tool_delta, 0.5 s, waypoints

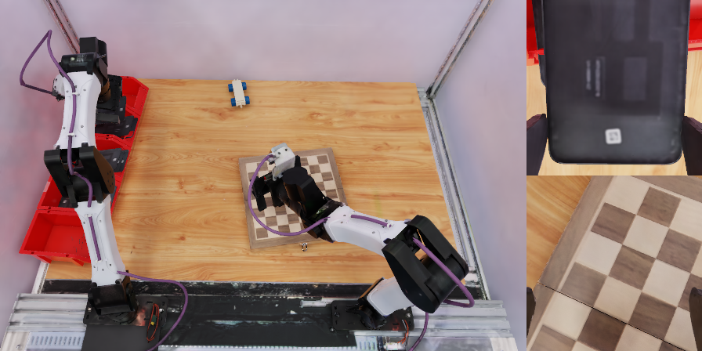R 28 889 474, -49 45 75, 84 4 53, 92. L -408 832 685, -31 90 31, 2 -32 95, 76. Camera 992, 1 87 49, 100 -1 0

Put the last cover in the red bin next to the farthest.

R500500500500500500501 L489491534507499502487
